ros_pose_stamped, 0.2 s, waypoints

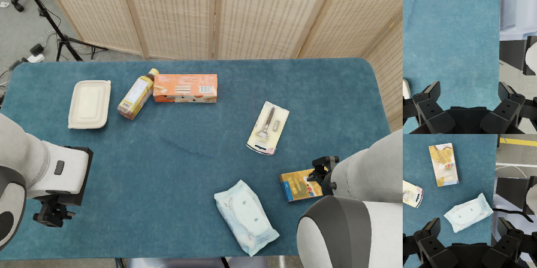R 329 -248 310, -1 2 -100, -100 -8 1, 85. L 321 255 306, -4 0 -100, -100 1 4, 85. Camera 244 -17 867, 37 2 -93, 6 -100 0
right_pose: {position: {x: 0.3289, y: -0.2478, z: 0.3101}, orientation: {x: -0.736, y: 0.677, z: 0.010, w: 0.001}}
right_gripper: {position: 0.0849}
left_pose: {position: {x: 0.3215, y: 0.2548, z: 0.3057}, orientation: {x: 0.705, y: -0.709, z: -0.017, w: 0.014}}
left_gripper: {position: 0.0849}

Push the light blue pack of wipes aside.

right_pose: {position: {x: 0.3271, y: -0.2300, z: 0.2973}, orientation: {x: -0.801, y: 0.597, z: 0.030, w: 0.015}}
